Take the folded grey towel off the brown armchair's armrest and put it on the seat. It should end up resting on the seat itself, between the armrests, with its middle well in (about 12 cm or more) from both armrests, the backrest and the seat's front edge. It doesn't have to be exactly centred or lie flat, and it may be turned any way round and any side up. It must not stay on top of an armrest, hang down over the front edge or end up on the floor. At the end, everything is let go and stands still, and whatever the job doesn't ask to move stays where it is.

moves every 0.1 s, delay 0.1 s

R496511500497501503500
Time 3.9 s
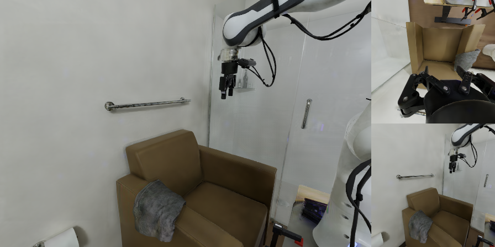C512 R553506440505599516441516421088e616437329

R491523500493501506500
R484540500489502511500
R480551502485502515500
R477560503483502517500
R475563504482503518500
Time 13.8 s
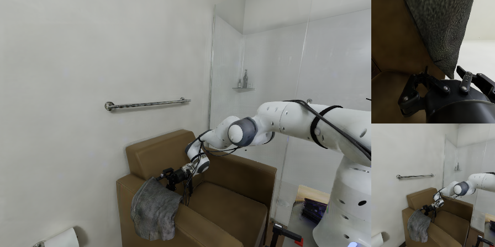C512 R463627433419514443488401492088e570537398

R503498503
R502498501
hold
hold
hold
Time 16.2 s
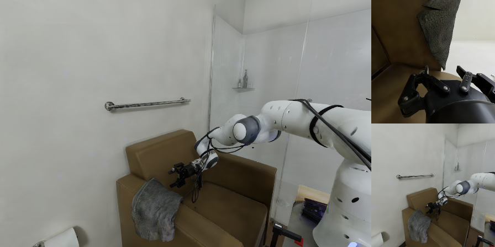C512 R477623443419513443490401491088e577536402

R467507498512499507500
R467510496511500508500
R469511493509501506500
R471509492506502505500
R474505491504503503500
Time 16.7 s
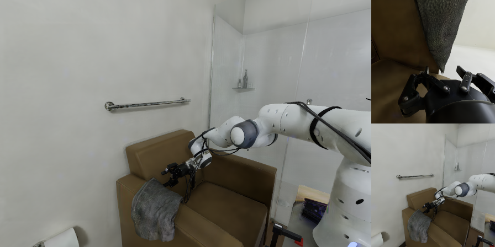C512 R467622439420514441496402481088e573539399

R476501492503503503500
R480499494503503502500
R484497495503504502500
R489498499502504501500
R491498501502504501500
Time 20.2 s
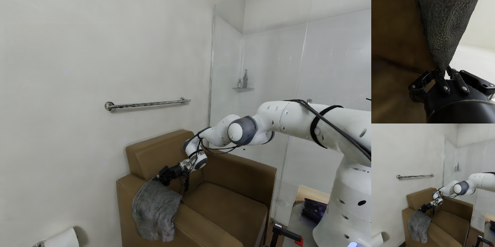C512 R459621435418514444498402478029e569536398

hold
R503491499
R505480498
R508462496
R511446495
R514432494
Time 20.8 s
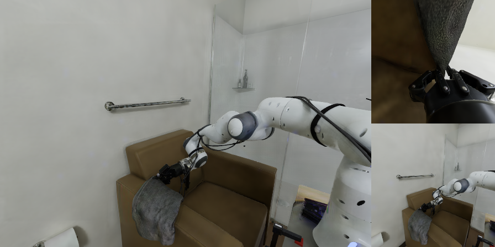C512 R459617435419515444497402478025e569529399

R517423492500500501476
R519419491500500501478
R520418489500501501479
R523416493499503502481
R527415496498506502481
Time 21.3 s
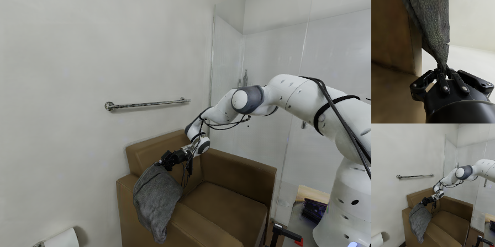C512 R464594433420516443497403478019e572503400

R538423498495510501481
R546431499494514501490
R558451503493516500490
R565468505492517500490
R567488508493517500490
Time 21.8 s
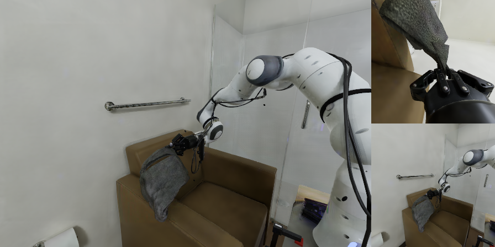C512 R479571435413514453493402484019e582479395

R565502510493516501490
R558509511494515501490
R551510512494514502490
R538506510495511502490
R528501509496508503490
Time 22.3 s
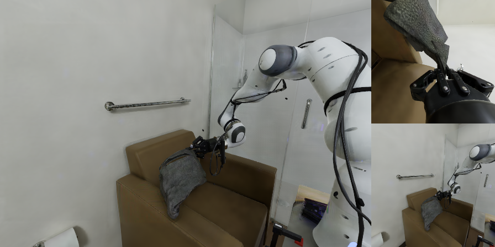C512 R505577440405514471487401495018e594470394

R512494506498504504490
R501488504499502505490
R493485503500500505490
R491484503501499505490
R491484503501499505490
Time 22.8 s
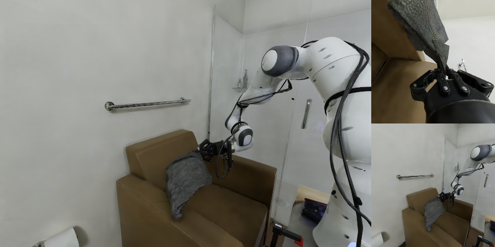C512 R513580441404514477486401499018e597470394

R491485503501499505490
R492488504501499504490
R493492504
R495496503
R497500503
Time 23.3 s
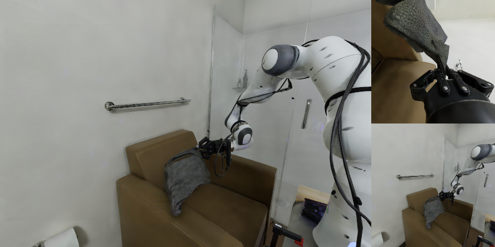C512 R511576441403511476489401498018e597469394

R499502502
R499503501
R500503501
R500503501
R500503501
R500503501
R500503501
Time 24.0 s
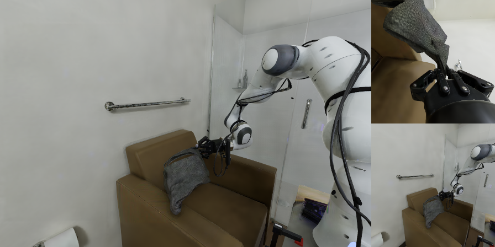C512 R511575442403510476490401497018e597469394

R500502500
hold
hold
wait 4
R508497506
R517495512
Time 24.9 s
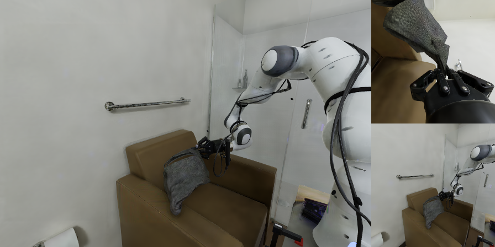C512 R510576442403510476490401497018e597470394

R529491522499502500490
R539488528499503500490
R548491533499508499490
R554496535499511499490
R548515527499514500490
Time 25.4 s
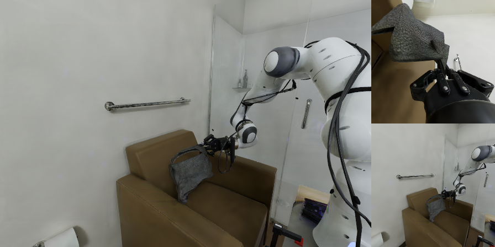C512 R521574452402510483490400497018e601470395

R540531519499516501490
R524549506499518501490
R512562497500518501490
R505569492501519500490
R503570492501519500490
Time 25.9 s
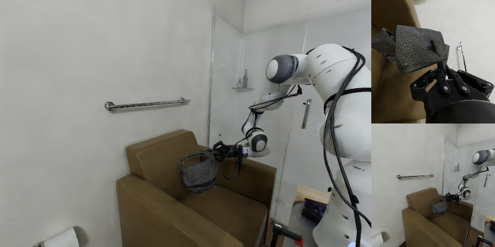C512 R534588458400508504492400501018e606476400

R506569496501519499490
R509567500501519499490
R515565506501519499490
R519564511501519499490
R523562518502519500490
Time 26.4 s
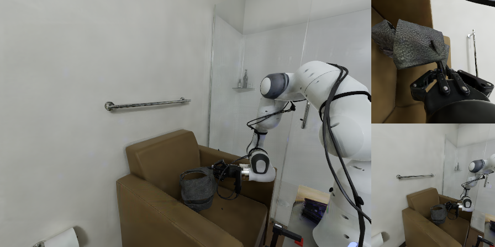C512 R536611456404508526493400503018e606490407

R526561523502519500490
R527555526502517501490
R527550527502515501490
R524541526502510501490
R521534525503506501490
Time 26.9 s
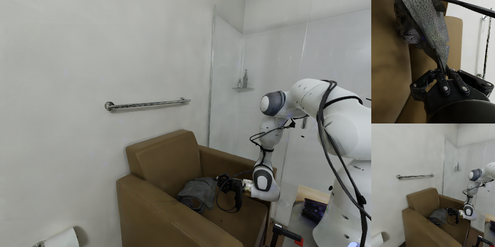C512 R547635463413509549493400506018e611510412

R516525521503502500490
R513519518
R507512511
R503506506
R500503502
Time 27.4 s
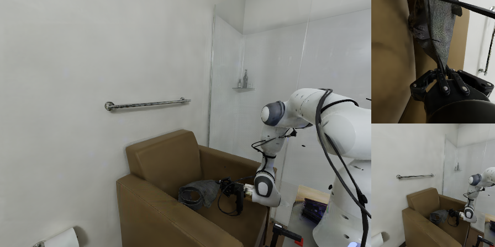C512 R553643470415507553493400503018e614520412

hold
hold
R500500498
R500500497
R500500497
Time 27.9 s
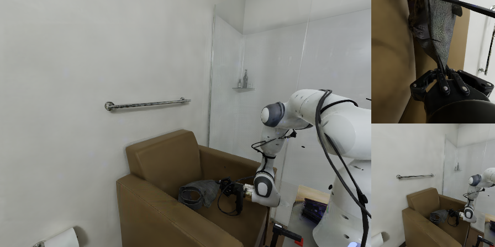C512 R553644471415507553494400503018e614521412

R500500497
hold
hold
hold
hold
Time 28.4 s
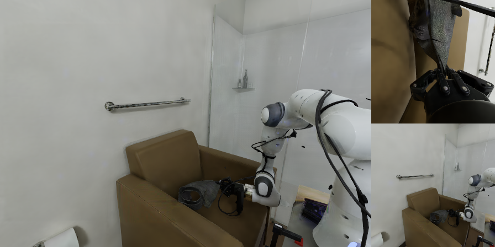C512 R553644470415507551494400503018e614521412

hold
R502495494500499500490
R504491487500498500490
R508490478499496500490
R512489471499495500490
R514493469499495499490
R514497469500495499490
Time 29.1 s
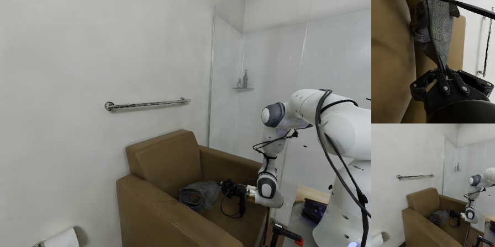C512 R555643464412506547495400503018e615521412

R512500474500496499490
R509502478501497499490
R505501485
R502500491
R501500494
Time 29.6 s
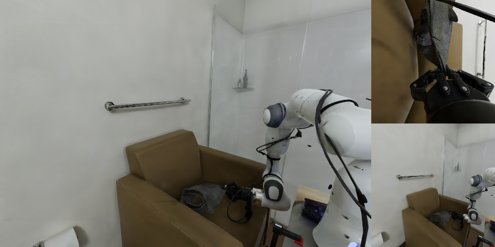C512 R558644457410507542495400505018e617521412

R500499495
R500499496
R501499496
R501499497
R501499498
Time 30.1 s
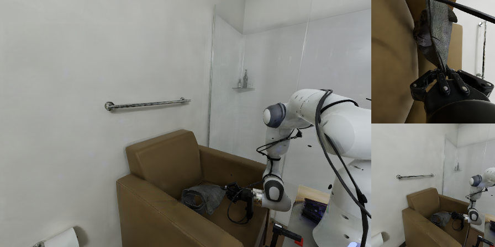C512 R558644456410507542495400504018e617521412

hold
R499498501
R498498501
R498498502
R499498502
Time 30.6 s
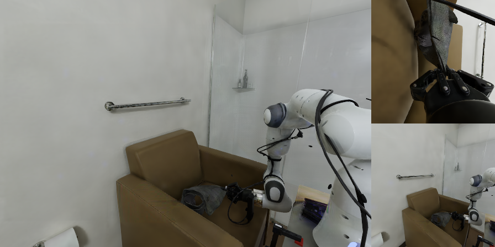C512 R559645455410506543494400503018e617521412

R500499502
hold
hold
hold
R500499501500500499540
R500499501499500499540
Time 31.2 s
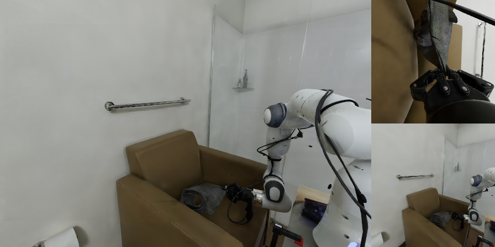C512 R559644455410506543495400503018e617521412

R500500501499500499540
R500501500499500499540
R500502499499500499540
R500502498499500499540
R500501499499500500534
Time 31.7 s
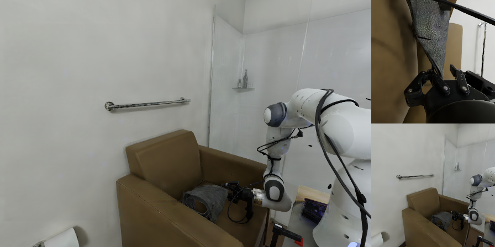C512 R559644456410507543494400502054e617520412

R500500499499500500525
R500500500500500500517
R500500500500500500508
hold
hold
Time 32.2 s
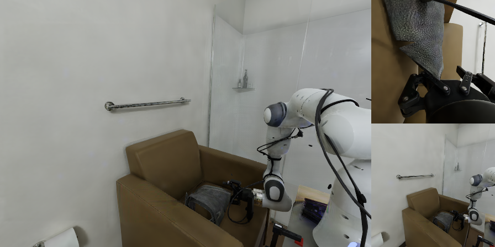C512 R559644456410507543494400503088e617520412

hold
hold
hold
hold
hold
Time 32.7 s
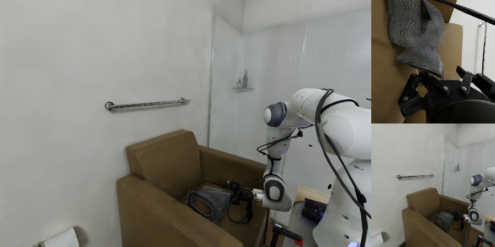C512 R559644456410507543494400503088e617520412

R504500506500502500500
R507501512499505499500
R514501522499509498500
R519502530498513498500
R517496540497517496500
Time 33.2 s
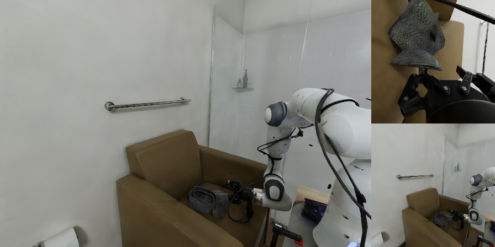C512 R561644458412508546492400503088e618519412

R514492546495519494500
R503477544493515492500
R494463539491510490500
R492447525490504489500
R494438513489501487500
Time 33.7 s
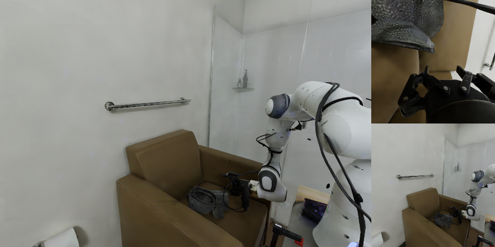C512 R564641472421517559486401509088e618512412

R497433502489500487500
R499432496489500487500
R500437492490500488500
R501443491491500490500
R500452491492500492500
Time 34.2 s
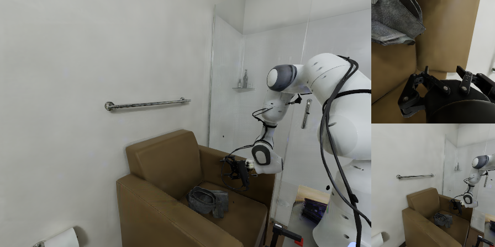C512 R561617477425538554468407521088e611481403

R500460492493499493500
R500474494495499496500
R500486496497499498500
R500495497
R501501498
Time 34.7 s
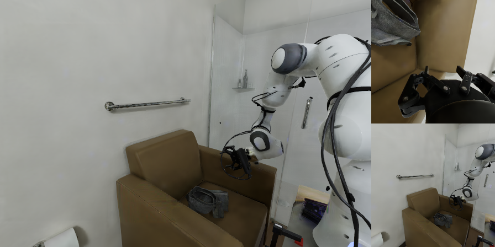C512 R561605475428547552461412526088e607467394

hold
hold
R498500503
R497499503
R497499503
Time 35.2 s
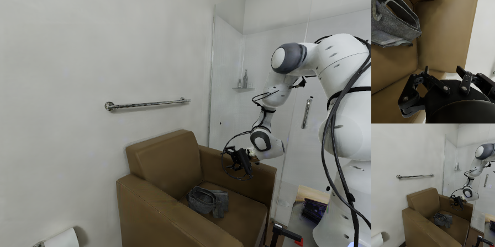C512 R562606474428548551461412527088e607467393

R498498504
R500499503
R501499502
hold
hold
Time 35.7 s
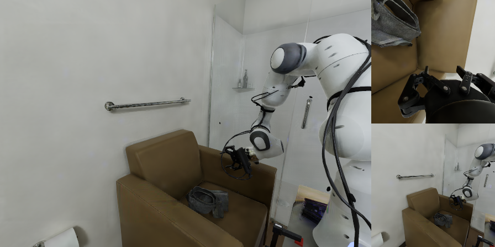C512 R562605475428548551461412527088e606467393

hold
hold
hold
hold
hold
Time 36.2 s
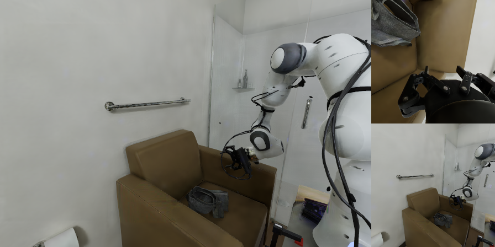C512 R561605475428547551461412527088e606467393

hold
hold
hold
hold
hold
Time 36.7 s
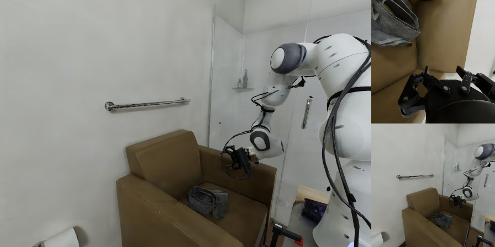C512 R561605475428547551461412527088e606467393

hold
hold
hold
hold
hold
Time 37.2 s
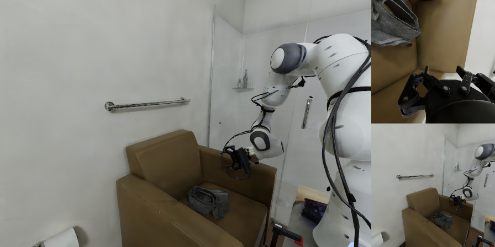C512 R561605475428547551461412527088e606467393

done
